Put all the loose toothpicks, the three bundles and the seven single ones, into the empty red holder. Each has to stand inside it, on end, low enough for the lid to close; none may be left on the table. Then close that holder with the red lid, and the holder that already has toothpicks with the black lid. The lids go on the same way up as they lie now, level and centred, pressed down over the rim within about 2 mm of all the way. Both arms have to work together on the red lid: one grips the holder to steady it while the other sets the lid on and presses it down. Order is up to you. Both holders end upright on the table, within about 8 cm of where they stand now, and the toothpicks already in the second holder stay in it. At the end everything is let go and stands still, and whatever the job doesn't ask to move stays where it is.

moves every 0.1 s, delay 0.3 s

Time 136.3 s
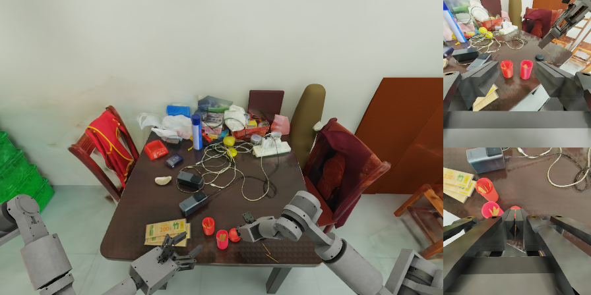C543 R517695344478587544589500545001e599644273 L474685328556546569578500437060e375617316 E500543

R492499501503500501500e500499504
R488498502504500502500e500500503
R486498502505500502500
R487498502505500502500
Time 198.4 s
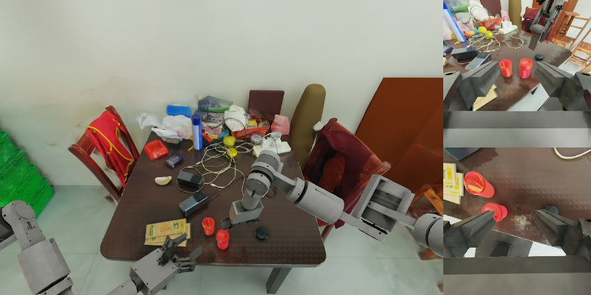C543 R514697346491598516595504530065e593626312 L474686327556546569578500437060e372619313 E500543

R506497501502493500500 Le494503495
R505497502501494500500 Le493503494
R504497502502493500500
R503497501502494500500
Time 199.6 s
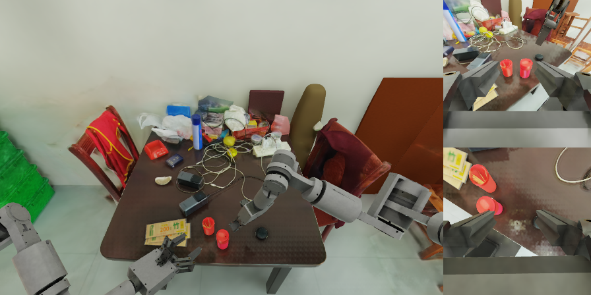C543 R519694348485597520584502555065e604626314 L474685327556546569578500437060e370620311 E500543

R502499500501496500500
R502498501501496500500
R503498501501496500500
R503498501501496500500
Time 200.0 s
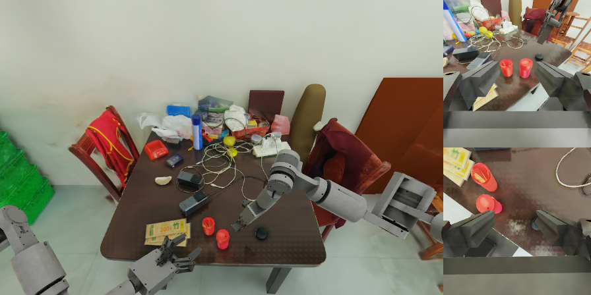C543 R520693348483596521580501560065e607626314 L473685326556546569578500437060e369620310 E500543

R503499501501497500500 Le494503494
Le495503494
hold
hold
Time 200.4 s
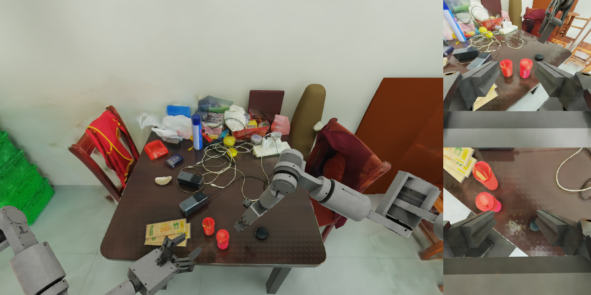C543 R521693349481596521576500565065e609625315 L474685327556546569578500437060e368621310 E500543

hold
hold
R503508502e504504495
R513530507499500501500e513513482
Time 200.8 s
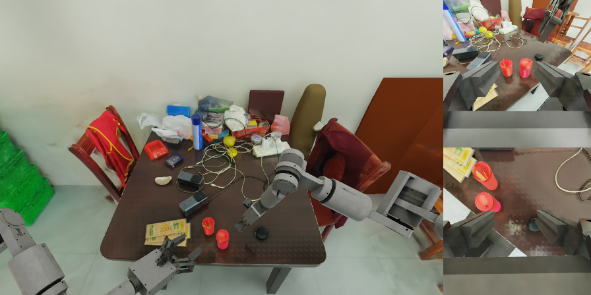C543 R522692349481596521576500565065e610626314 L473685326556546569578500437060e367621308 E500543

R528553511e524521467
R543566510e530523459
R548563505500501500500e529519460
R537543502501500499500e520511472
R516518498e507504489
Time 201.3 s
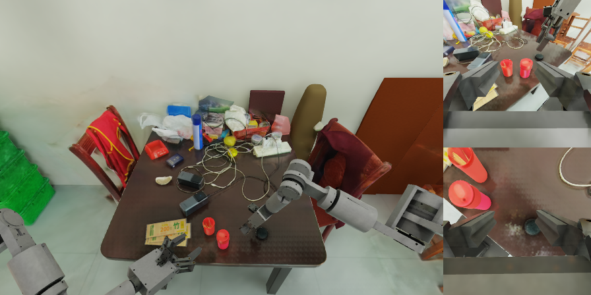C543 R529708352479596521575502567065e616631306 L473685326556546569578500437060e367621308 E500543

R502503500
hold
hold
hold
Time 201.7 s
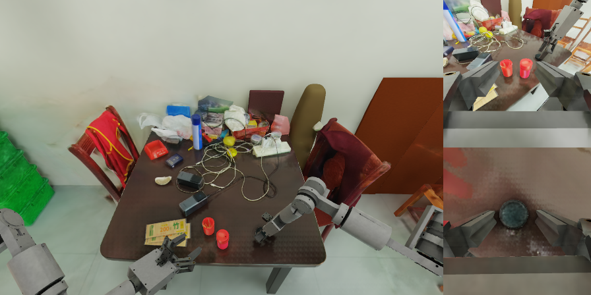C543 R542723353481596521575500566065e623636296 L474685326556546569578500437060e367621308 E500543

hold
R499501500
R498502500
R498502500
R498503500
R498503500
R499503500
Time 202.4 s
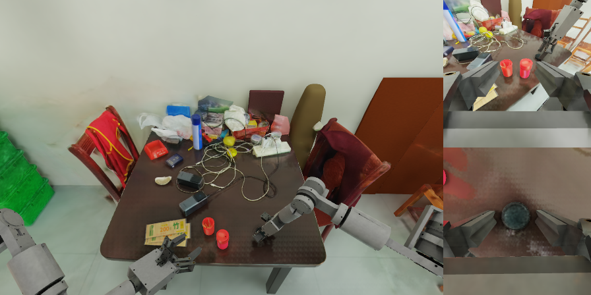C543 R541723353481596521575500566065e623636296 L473685326556546569578500437060e367621308 E500543

R500503500
R500503500
R500504500
R500504500
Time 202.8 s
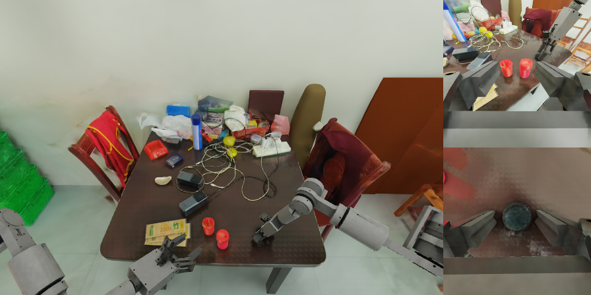C543 R540724353480596521575501566065e622636296 L473685326556546569578500437060e367621308 E500543

R500504500
R499502500
hold
hold
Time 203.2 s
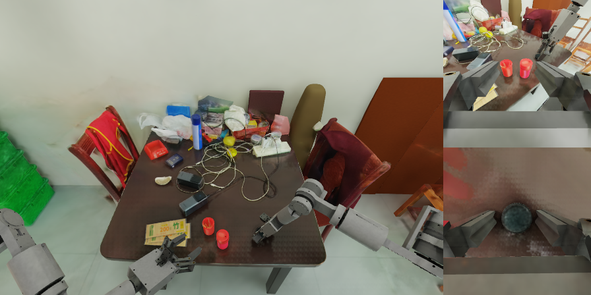C543 R540726354480596522575501566065e622636296 L474685326556546569578500437060e367621308 E500543

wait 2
R500500500500501500492
R500500500500501500492
R500500500500500500485
R500500500500500500485
R500500500500500500485
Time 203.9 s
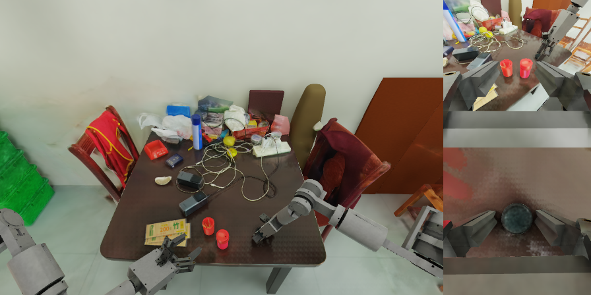C543 R540726354481596522575500566060e621636296 L473685326556546569578500437060e367621308 E500543

R500500500500500500485
R500500500500500500492
R500500500500500500492
R500500500500500500492
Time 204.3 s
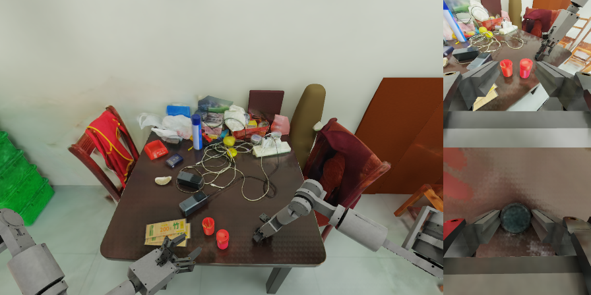C543 R540726354480596522575500566051e621636296 L473685326556546569578500437060e367621308 E500543

hold
hold
hold
R499494500
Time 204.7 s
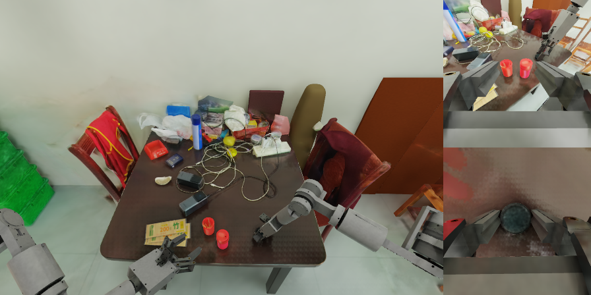C543 R540726354480596522575500566051e621636296 L473685326556546569578500437060e367621308 E500543

R498489500
R489486501501500501490
R480483501503500503490
R475482501504500503490
R473482500504500503490
R472482501504500504490
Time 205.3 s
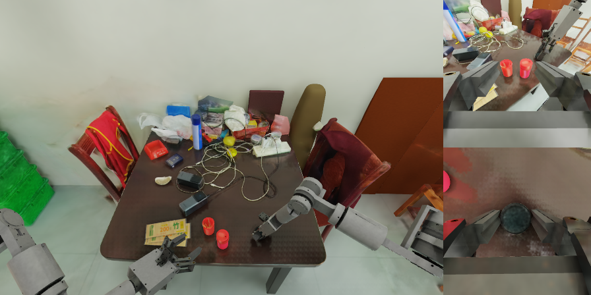C543 R537722354480595523575500566051e620636296 L473685326556546569578500437060e367621308 E500543

R472482501504500503490
R472481501504500503490
R472481500504500503490
R472482500504500503490
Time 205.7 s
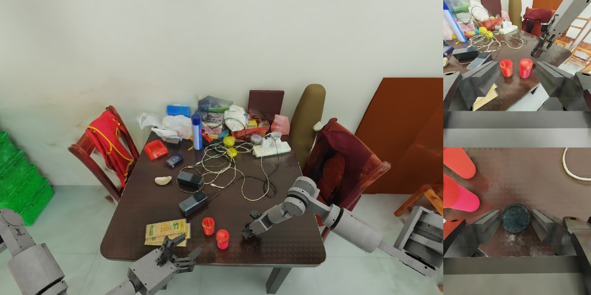C543 R526714354475593528576500565051e616637296 L473685326556546569578500437060e367621308 E500543

R472482501504499504490
R472481501504499504490
R472482500504500503490
R484490500
